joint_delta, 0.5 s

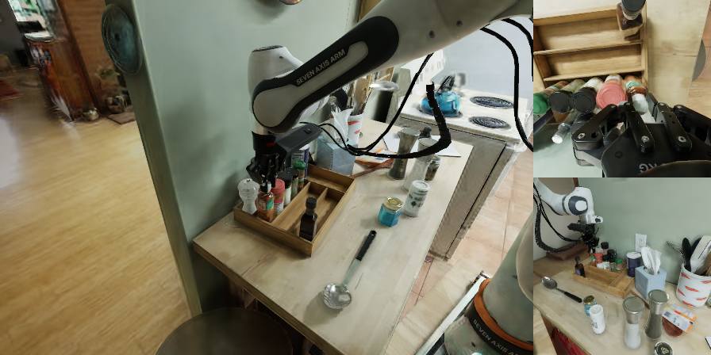R joints 8 5 9 -122 -1 128 3, 529 168 151, -2 -1 -100, -24 97 0, 29. Camera 40 527 592, 67 -48 -56, -58 -81 0

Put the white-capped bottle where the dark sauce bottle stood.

R501475503539505440501471
